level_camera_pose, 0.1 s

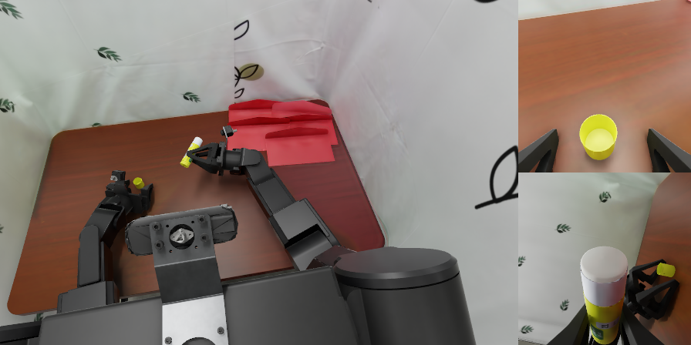R -186 681 493, -99 -8 8, -7 98 20, 24. L -369 805 471, 15 44 89, 99 0 -17, 73. Camera 818, 0 84 54, 100 0 0
R454670373401492508493598520024 L408701368515544589599500483073

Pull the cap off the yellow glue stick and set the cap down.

R454670373401492508493598520000 L407700367516544589598500483075
